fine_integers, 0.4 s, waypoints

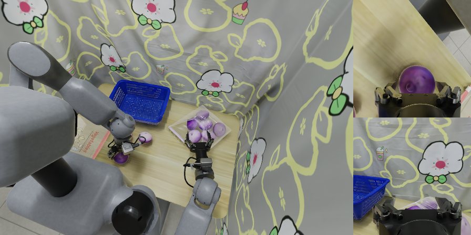R 406 -304 183, 92 34 -21, 35 -93 3, 88. L 211 50 35, -18 22 -96, -69 66 28, 85. Camera -10 -332 942, 51 16 -85, 31 -95 0
40645,-30393,18281,-22564,-4459,-18333,8780,21056,4965,3462,11845,-27932,-4219,8463

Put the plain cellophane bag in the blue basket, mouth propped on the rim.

35034,-30132,18977,-20081,-7049,-19914,7041,21332,4564,6368,11804,-27854,-4220,8780
